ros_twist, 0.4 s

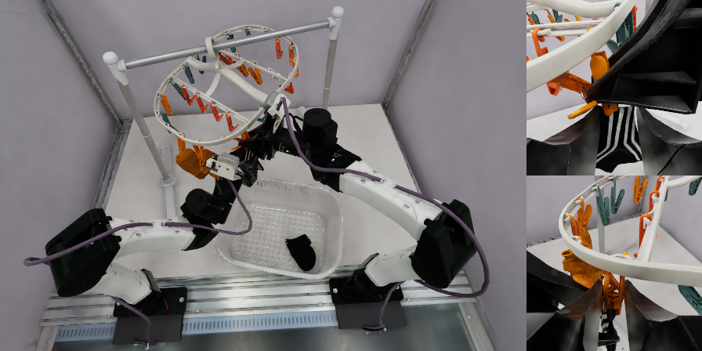R 311 6 340, 44 90 -2, 90 -44 0, 18. L 297 4 305, 83 -43 35, -46 -89 -1, 36. Camera -174 -26 881, 56 -1 -83, -5 -100 -3

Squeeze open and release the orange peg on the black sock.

right_twist: {linear: {x: 0.001, y: 0.000, z: -0.001}, angular: {x: 0.00, y: 0.00, z: 0.00}}
right_gripper: {position: 0.000}
left_twist: {linear: {x: 0.006, y: -0.009, z: 0.000}, angular: {x: -0.01, y: 0.02, z: 0.01}}
left_gripper: {position: 0.000}
